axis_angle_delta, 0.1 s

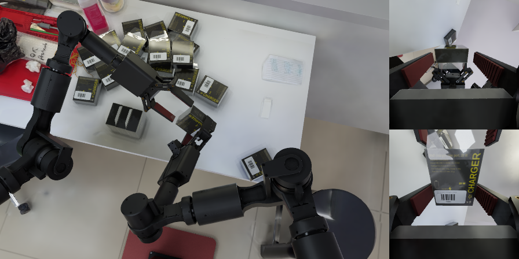R 486 -54 157, 87 -13 -48, 36 -52 77, 74. L 502 1 192, -29 -85 -44, 36 -52 77, 84. Camera 208 -105 1130, 26 6 -96, 23 -97 0

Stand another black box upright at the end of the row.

right position: 0.0 0.0 0.0; gripper: 6.8
left position: -0.4 -1.1 -0.6; rotation: 0.70 0.37 -0.61 0.3; gripper: 8.6
